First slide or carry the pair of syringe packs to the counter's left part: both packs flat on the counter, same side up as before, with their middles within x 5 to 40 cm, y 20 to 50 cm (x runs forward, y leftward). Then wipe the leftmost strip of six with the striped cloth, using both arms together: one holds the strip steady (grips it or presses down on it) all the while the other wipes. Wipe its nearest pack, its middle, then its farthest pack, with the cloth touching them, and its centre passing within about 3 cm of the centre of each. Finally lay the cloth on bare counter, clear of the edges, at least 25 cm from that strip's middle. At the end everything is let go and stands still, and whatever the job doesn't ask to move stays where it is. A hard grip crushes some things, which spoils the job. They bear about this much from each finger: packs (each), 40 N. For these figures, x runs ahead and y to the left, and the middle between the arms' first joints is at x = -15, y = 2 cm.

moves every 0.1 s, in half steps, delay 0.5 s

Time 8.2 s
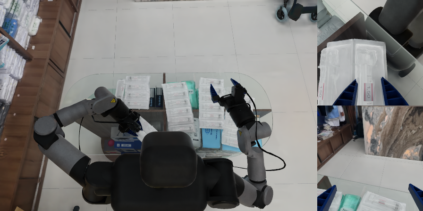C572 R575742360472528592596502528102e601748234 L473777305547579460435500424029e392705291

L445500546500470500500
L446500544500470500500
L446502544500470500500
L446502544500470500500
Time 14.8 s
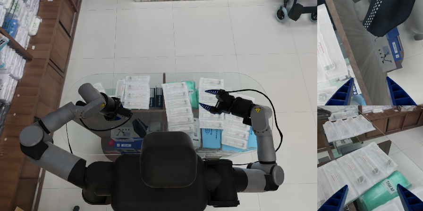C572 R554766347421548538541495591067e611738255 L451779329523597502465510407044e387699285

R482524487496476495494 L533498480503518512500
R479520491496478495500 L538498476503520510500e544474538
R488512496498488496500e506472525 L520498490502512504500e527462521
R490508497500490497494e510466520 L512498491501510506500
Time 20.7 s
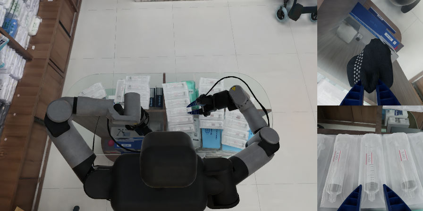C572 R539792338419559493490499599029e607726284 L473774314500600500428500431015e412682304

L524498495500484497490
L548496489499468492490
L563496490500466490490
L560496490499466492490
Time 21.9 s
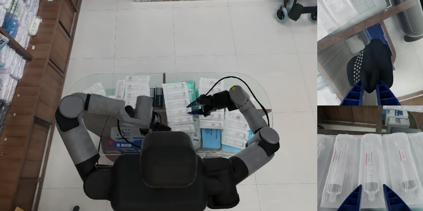C572 R539792338419559493490499599029e607726284 L493773310510600500468503405015e424682309

L562496487499464492490
L562496487499464492490
L563496490499464492490
L563496490499466492490
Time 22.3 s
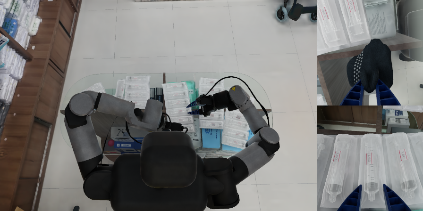C572 R539792338419559493490499599029e607726284 L505772308515599504495504400015e433682311

L562496492500466493490
L560496493502464491490
L546512505502472491490e535528504
L535526517503480492490e521542509
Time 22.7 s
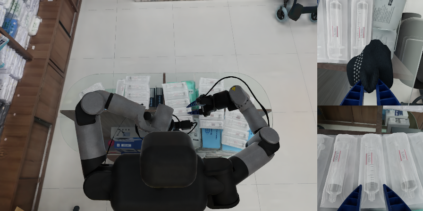C572 R539792338419559493490499599029e607726284 L515772306519598507520503402015e442683312

L519540525502482494490
L509544532502486494490
L500534543502486494490
L498522552504488495490e478544509
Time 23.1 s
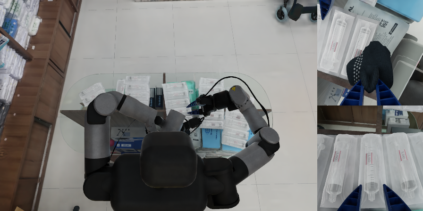C572 R539792338419559493490499599029e607726284 L528771305523596513547501412014e452685312

L498510559505486494490e474546508
L499504554503486492490
L496500558502486494490
L495500559502488494490e478532503
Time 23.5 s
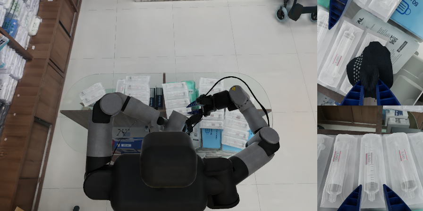C572 R539792338419559493490499599029e607726284 L531778311525595517555500417014e454691313

L492502560504490495490e479540501
L493504555502490497490
L494502558501490498490
L495502559501492498490
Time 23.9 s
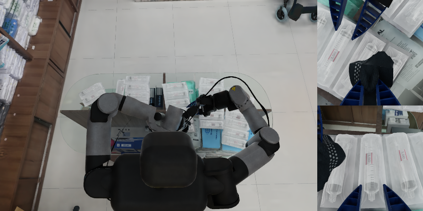C572 R539792338419559493490499599029e607726284 L530780323528593523563500423014e449698315

L494502558501492498490e490524500
L491502558502490497490e490528500
L492504557501490496490
L492504557501492498490
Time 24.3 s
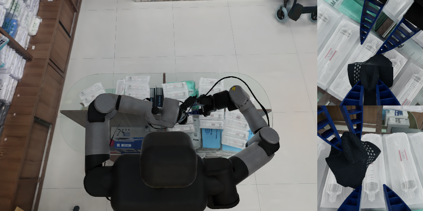C572 R539792338419559493490499599029e607726284 L529780335528592527568501427014e446702315

L492502557501492498490
L494502554502492497490
L494504554502492497490
L493504555501492498490
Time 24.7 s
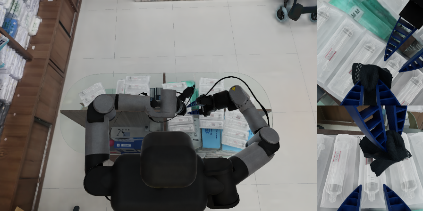C572 R539792338419559493490499599029e607726284 L527780347528591530572501430014e445705315

L493502555500492497490
L495502556500492497490e514520498
L493504555502490497490e517522498
L494504554502490497490
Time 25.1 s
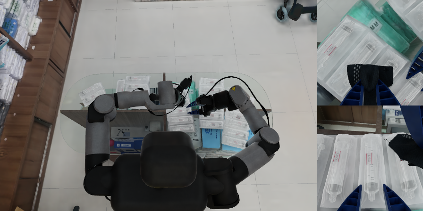C572 R539792338419559493490499599029e607726284 L526779359528590533575501434014e446706315

L493502555501492498490
L493502555500492497490
L489478542501494498490
L481458528
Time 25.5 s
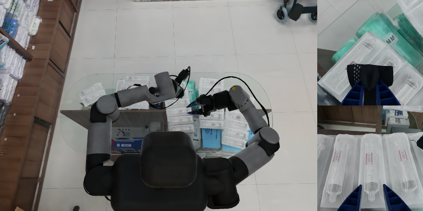C572 R539792338419559493490499599029e607726284 L524779369527589535578501438014e448708315

L478440516
L472436507
L484460501
L497488500
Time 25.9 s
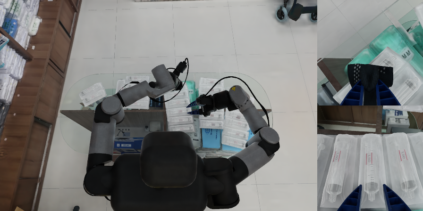C572 R539792338419559493490499599029e607726284 L522779381526589538582500442014e452708314

hold
hold
hold
hold
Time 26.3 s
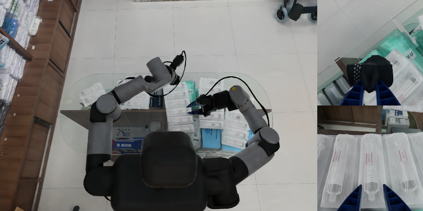C572 R539792338419559493490499599029e607726284 L518768383526589538582501442014e449704315

hold
R500500500500500500514 L480504477499506502490
R500500500500500500514 L461504455498512503490
R500500500500500500510 L448504450496514505490
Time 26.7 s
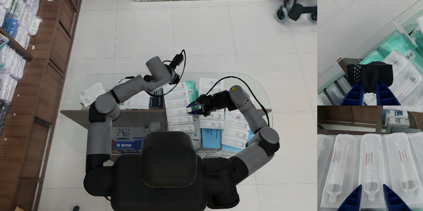C572 R539792338419559493490499599029e607726284 L518767383526588538582500442014e448704315

L450504447495516506490
L452504448495516506490
L452502448496516505490
R507472500 L452502448496516505490
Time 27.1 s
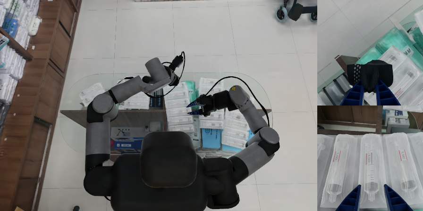C572 R539792338419559493490499599040e607726284 L514768378527589536579501439014e443703315

R514446501 L452502448496516505490
R529436505 L453502449495514504490
R539442505e518456499 L450502450495514504490
R550450508e514458501 L450502450496516505490
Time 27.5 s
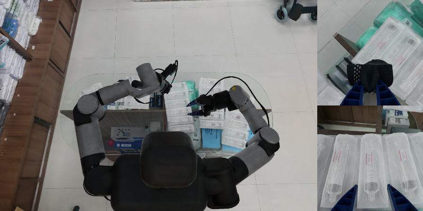C572 R539792338419559493490499599042e607724283 L504768367527591530571502430014e429702313

R555458507 L452502448496516505490
R554458508 L452502448496514505490
R554456508 L452502448496514505490
R534472508 L453502449495516506490
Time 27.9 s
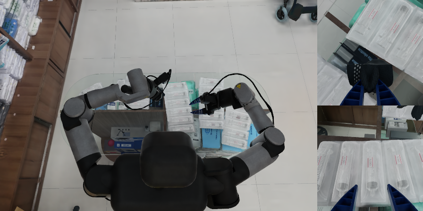C572 R543782338419558492490499599042e610720283 L496769358527593525564502423014e419701310

R511490506 L453502449495516506490e459478471
Re501484506 L453502449496514505490e459476469
Re501482506 L450502450498514506490
R503504500 L450504450496516505490
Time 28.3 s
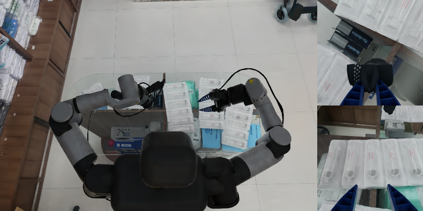C572 R555772339419559492489499599042e612713282 L485770345526595518553501415014e408699305

L450510450496516505490
L453528462498510503490
L459544471
L456554479
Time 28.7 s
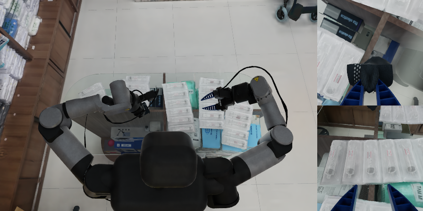C572 R557770340419558493490499599042e612711283 L475770334524596513543501410014e400696298

Re501482506 L461550483
Re501480506 L474532491
R504502501 L473516489
L467510487
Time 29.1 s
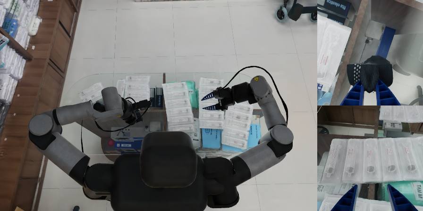C572 R557771340419559493490499599042e612710283 L467774327523597509536500407014e393695292

L465512486
L480508493
L484508495
L484508495
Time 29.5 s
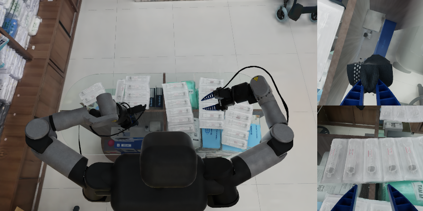C572 R557771340420559493490499599042e612708283 L460782323523597509536500407014e388697287

Re500484503 L482508494
Re500484503 L485506496
R504502498 L487506498
L487506498
